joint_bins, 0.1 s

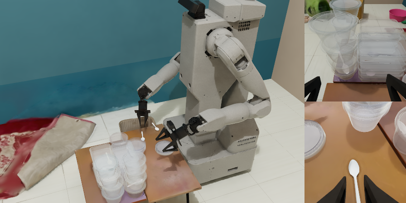R joints 13 -33 24 104 3 -20 43, 383 -80 92, 26 71 -65, 93 -36 -2, 24. L joints -37 6 11 -128 10 24 4, 408 315 263, 93 2 -37, 2 -100 0, 89. Camera 881 1503 1408, -28 -78 -56, -94 34 0

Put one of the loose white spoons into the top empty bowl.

125 129 131 126 132 128 130 70 128 128 128 128 128 128 128 252
